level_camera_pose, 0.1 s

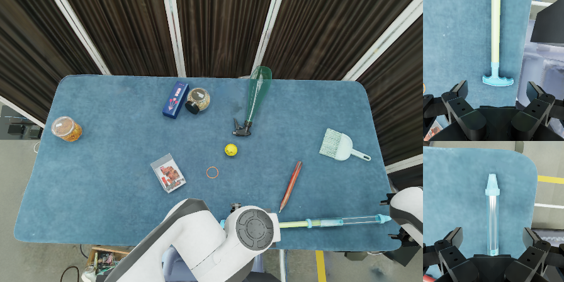R 560 745 22, -1 100 1, 5 1 -100, 85. L 83 751 -8, 0 100 -1, 6 -1 -100, 85. Camera 870, 1 94 35, 100 -1 0
R640686255499600501505501400085 L521688248500600499506499400085

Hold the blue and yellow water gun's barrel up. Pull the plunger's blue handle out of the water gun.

R640686255500600500505500400085 L520687248500600499506499400085
